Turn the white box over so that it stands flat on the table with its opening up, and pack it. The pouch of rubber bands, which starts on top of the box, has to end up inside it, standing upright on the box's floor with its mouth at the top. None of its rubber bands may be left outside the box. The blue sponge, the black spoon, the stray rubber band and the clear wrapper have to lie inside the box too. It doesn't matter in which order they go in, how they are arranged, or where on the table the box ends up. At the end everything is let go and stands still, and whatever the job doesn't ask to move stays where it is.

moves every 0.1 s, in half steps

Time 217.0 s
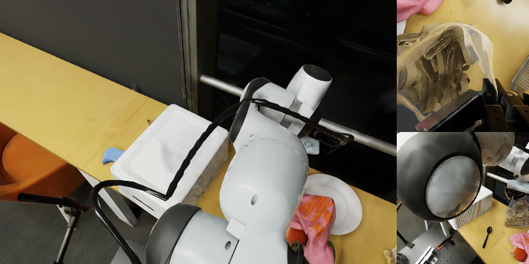C554 R559689361488599498401488507007e510593260

R501508496
R501506496
R501506496
R501506496
R501506496
R501506496
R501506496
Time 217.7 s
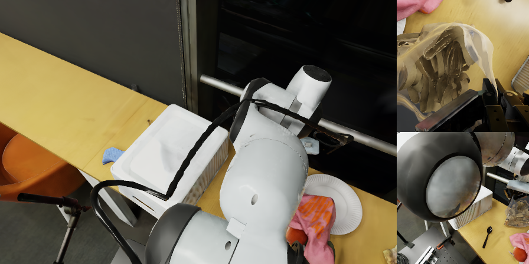C554 R559689362488599499401488507007e510593260

R500506494
R500506492
R500506492
R499504491
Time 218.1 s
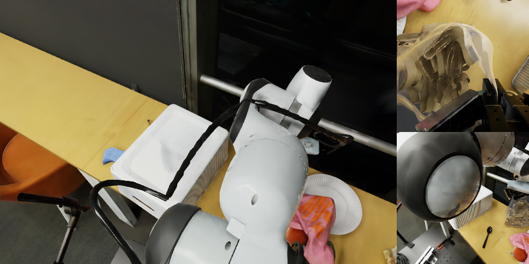C554 R559689362488599500401488506007e510593260

R499504489
R499504489
R499504491501500503540
R499504491501500503540
R505460491501500503540
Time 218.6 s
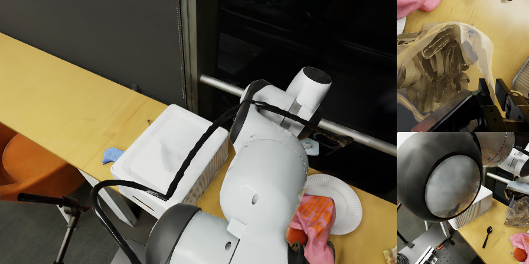C554 R559690362488599500401488506022e510592260

R509410490499500502540
R511362493501502503540
R507332490499502502540
R475356478500510508533
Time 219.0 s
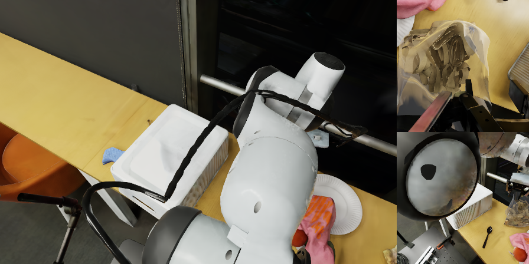C554 R561675362488599503401488506055e510588257

R443394468498518512524
R426436462497524516516
R408474453497528518508
R401494448497530518500
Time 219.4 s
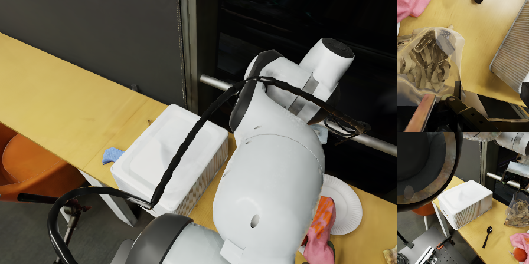C554 R552666360481598506403481514075e507580252

R397502447499532516500
R395504447500532515500
R395502447502532513500
R396498445502534513500
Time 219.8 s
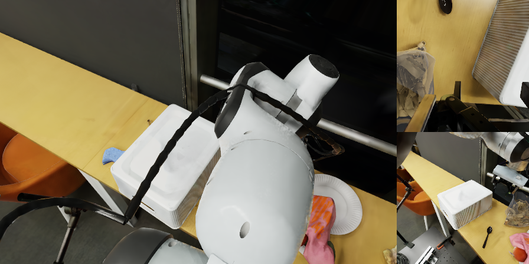C554 R538669355474596510408472527075e502572246

R396498445502534513500
R398498445502534513500
R399500448502532513500
R403512455502530513500
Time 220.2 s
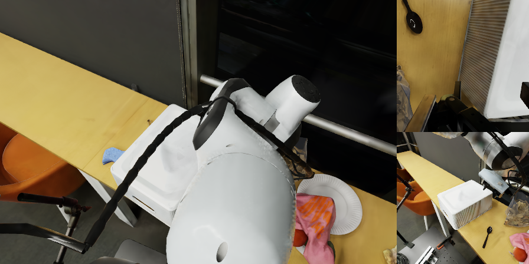C554 R524672350469594516415465538075e497565239

R406522465501528511500
R413530471501526511500
R425546485500520506500
R436556497501516504500
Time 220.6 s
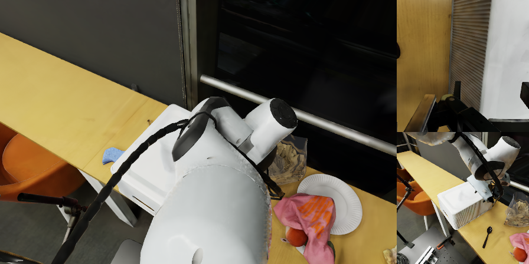C554 R511679346466592520421460546075e493563236

R450558505499512504500
R465542510499510502500
R475540519499506502500
R480536523
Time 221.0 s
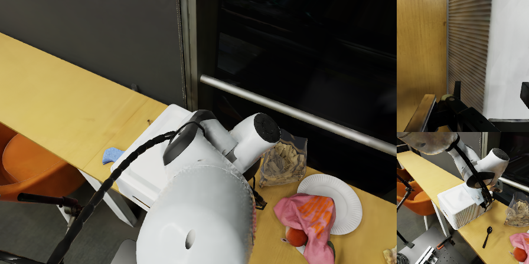C554 R506687346466592521422460548075e493564238

R482534526
R483530526
R484524524
R486518525
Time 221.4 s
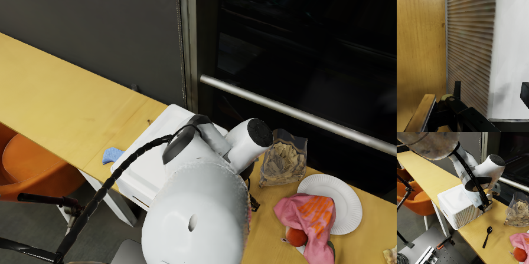C554 R504693346466592521423460549075e493566241

R488514526
R490512526
R490512526
R490512526
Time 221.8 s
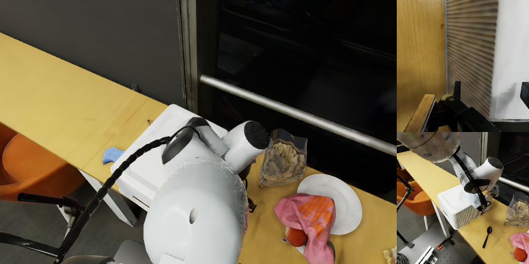C554 R503696347466592521423460550075e493567242

R492506527
R494502525
R496498526
R496494526
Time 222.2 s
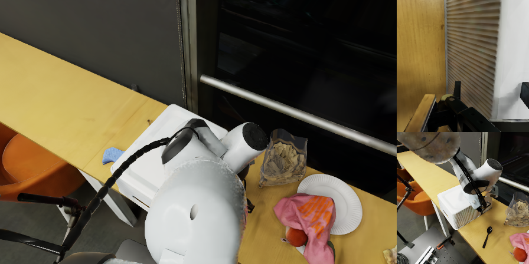C554 R503697347466592521423460550075e493567243

R496494526
R496494526
R497494522
R497498516
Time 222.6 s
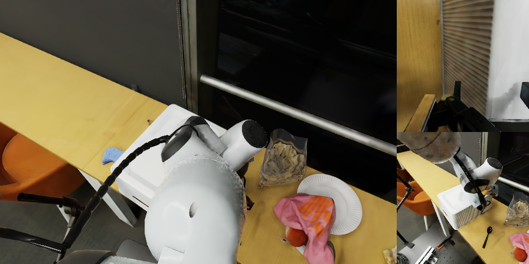C554 R502696349466591522423460549075e493568244

R498500506
hold
R499500496
R500498494
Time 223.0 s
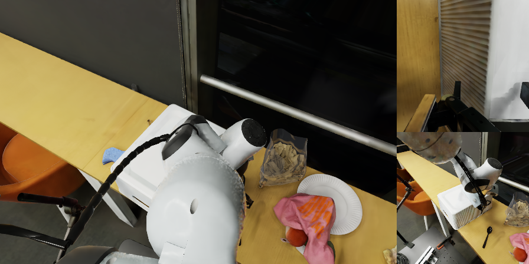C554 R502697350466591522423459549075e494569245

R500496494
R499496496
R499496496
R499496496
R501496496
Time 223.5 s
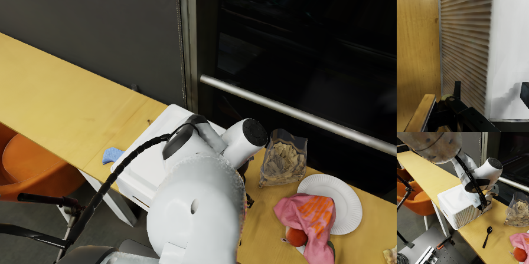C554 R502697350465591522423459549075e494569245

R499498497
R499496497
hold
hold
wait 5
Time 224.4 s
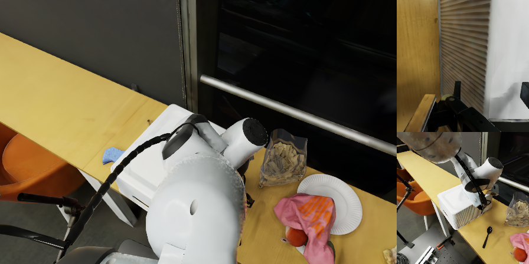C554 R502696350465591522423459549075e493568244

hold
R501502496
R501502496
R501502496500500500460
R501502496500500500460
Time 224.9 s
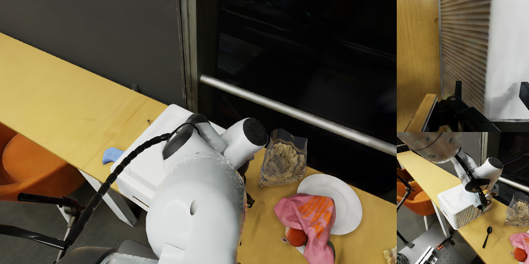C554 R502696350465591522423459549069e493568244

R501502496500500500460
R501502496500500500460
R501502496500500500460
R504508495498500499460
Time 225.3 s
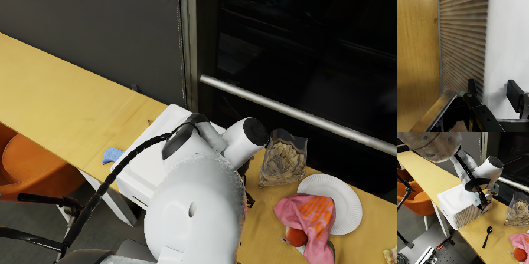C554 R502695350465591522423459549044e493568244

R501510496498500499460
R501510496498500499460
R501510496498500499460
R501510496
R501510496
R501510496
R501510496
R501510496
R504488501494498492490
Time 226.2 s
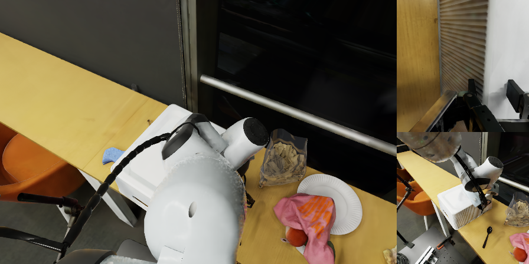C554 R502695350465591522423459549044e493568244

R506468506490496484490
R510432516482490471490
R511398526478488462490
R511368539478488457460
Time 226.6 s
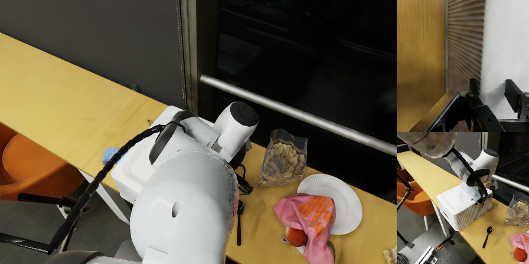C554 R503691349477597511415474547040e490567244

R512350550479488454461
R515352553481490454461
R519362554483490453461
R520376558486492456490
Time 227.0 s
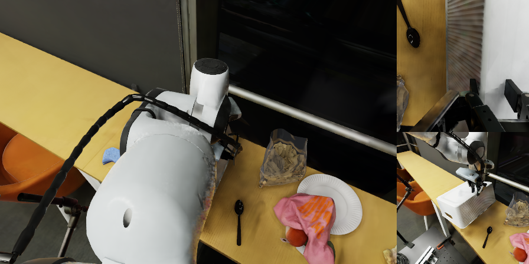C554 R505675352499600497408500539040e485566244

R519386560488492457490
R517398566490490457490
R518408570490490457490
R517416572493490456490
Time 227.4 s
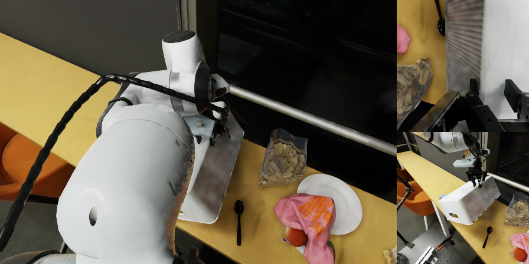C554 R507664356520597490407522530040e481568247

R517420572495490456490
R515424572495490455490
R516426570497490455490
R514436569497488455490
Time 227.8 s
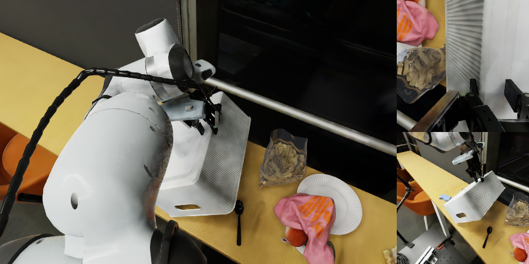C554 R509658361540591486412542520040e477573253

R514444569500488454490
R515456567500488454490
R513464565502488454490
R511466554502494465490
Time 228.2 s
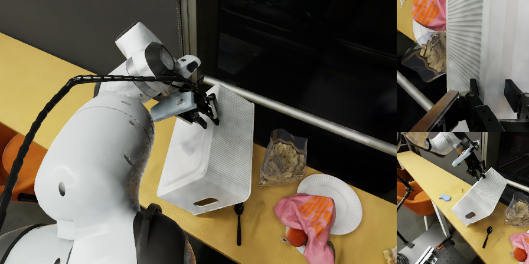C554 R511656367558580487420559511039e473578257

R508470549505496470490
R507472544506496475490
R507478540507498479490
R504486533507500483490
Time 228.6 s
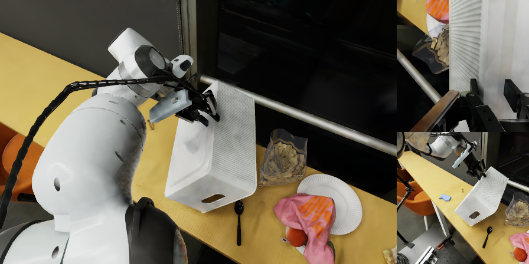C554 R512656369565575488426566507039e470581260

R501492530508502488490
R502498528509502490490
R502498528509502492490
R500498527509502492490
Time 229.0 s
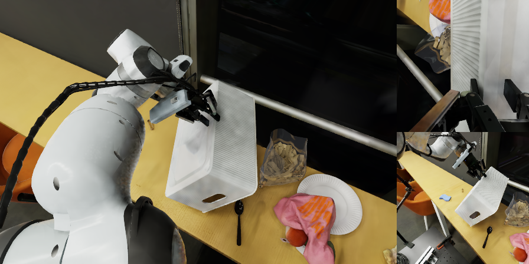C554 R512656369567574487427568507038e470582260

R497498529509502492490
R497498529511502493490
R497498529511502493490
R497498529510502495490
R498498527508502494490
